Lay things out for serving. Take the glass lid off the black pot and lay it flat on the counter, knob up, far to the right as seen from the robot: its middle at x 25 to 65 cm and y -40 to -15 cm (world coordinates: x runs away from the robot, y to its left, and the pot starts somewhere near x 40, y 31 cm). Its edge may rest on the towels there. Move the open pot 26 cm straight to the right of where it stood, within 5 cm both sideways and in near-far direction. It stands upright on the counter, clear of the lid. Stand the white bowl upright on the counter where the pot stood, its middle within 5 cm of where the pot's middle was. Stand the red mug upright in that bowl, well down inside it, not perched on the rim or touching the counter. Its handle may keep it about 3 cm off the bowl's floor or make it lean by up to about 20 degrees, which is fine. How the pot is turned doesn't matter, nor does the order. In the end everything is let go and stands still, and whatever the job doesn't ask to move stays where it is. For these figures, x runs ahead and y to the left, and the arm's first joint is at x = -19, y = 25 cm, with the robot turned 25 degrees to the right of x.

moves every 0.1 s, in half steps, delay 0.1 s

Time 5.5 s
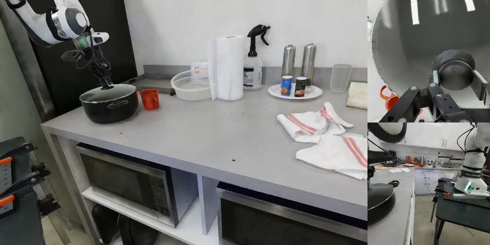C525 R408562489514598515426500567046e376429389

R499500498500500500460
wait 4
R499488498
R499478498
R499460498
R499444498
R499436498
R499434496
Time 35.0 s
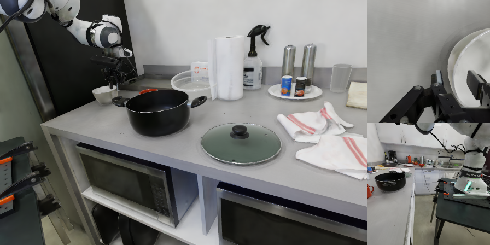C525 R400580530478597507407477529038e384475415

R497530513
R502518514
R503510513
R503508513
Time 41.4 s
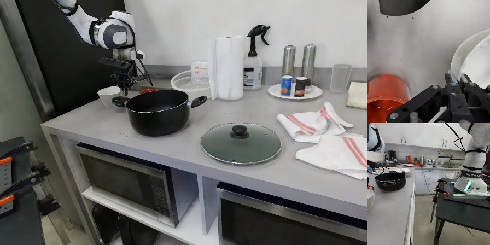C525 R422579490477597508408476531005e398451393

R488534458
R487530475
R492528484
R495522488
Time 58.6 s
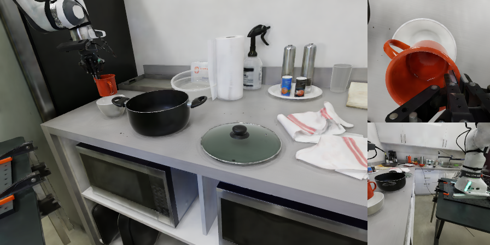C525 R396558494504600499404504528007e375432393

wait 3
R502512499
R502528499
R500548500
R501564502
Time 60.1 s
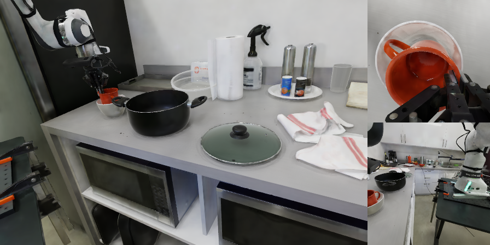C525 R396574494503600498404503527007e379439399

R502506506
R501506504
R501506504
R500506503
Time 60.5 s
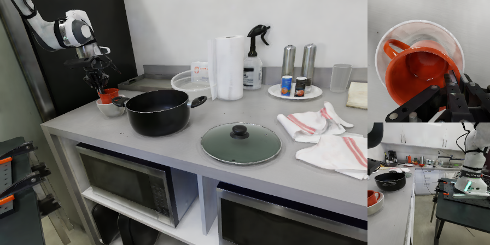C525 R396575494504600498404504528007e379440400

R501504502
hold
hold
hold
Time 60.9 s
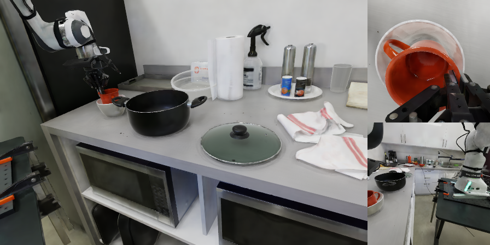C525 R396575494505600498404505528007e378440400

hold
R499502498500500500530
R499502498500500500530
R499502498500500500529
R499498496499500498520
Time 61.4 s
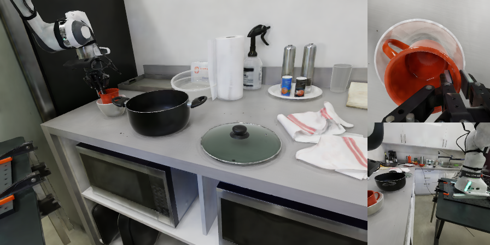C525 R396576495504600499404504528022e378440400

R500482497499500498510
R500468497
R500438497
R499410496
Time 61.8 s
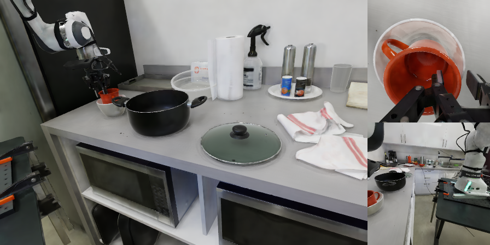C525 R396575495505600500404505528037e378440400

R498374491497500500515
R492350484496500501515
R491346479495500504533
R490352475494498505523
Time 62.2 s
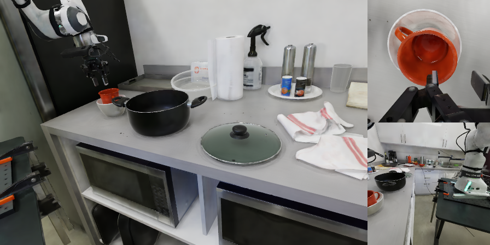C525 R398560498507600502405507529050e375434396

R489378471492496506531
R487400472492496506524
R487428475494496508519
R486448477494496508509
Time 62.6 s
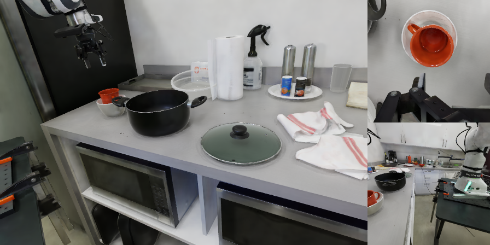C525 R398543497508600501405508530081e371427390

R488468479494496508500
R486480480494496508500
R486484480494496508500
R486486483494496508500
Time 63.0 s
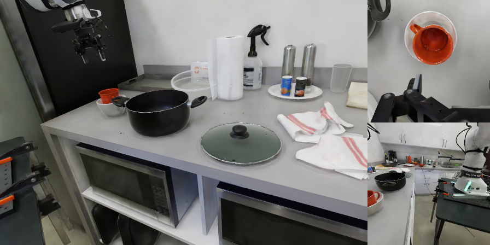C525 R398540496509600501405508530088e370425388

R486486483495496509500
R486486483495496509500
R490484485495496507500
R495486491
R496492495
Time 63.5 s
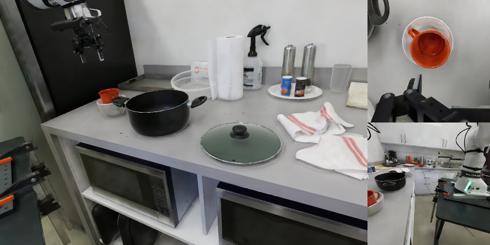C525 R397538495505600499404505528088e370425387

hold
hold
R500504500
R500504500
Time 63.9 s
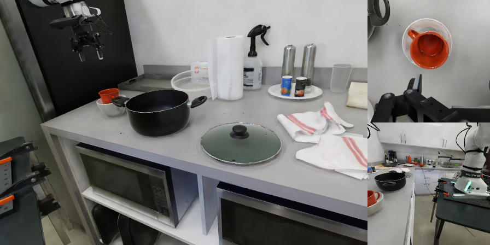C525 R396537494505600498404505528088e370425387

R500504500
R500504500
R500504500
hold
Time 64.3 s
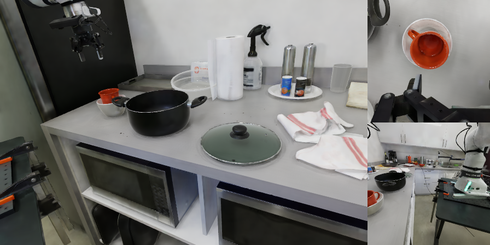C525 R396537494505600498404505528088e370425387

hold
hold
hold
hold
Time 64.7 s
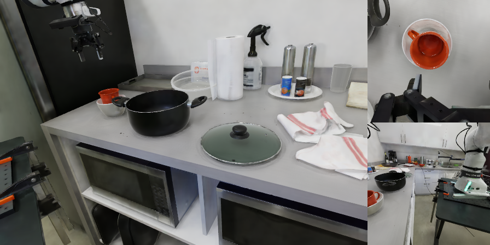C525 R396537494505600498404505528088e370425387

hold
hold
hold
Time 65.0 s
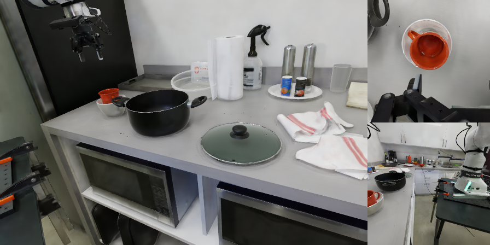C525 R396538494504600498404505528088e370425387

hold
hold
hold
hold
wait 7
done
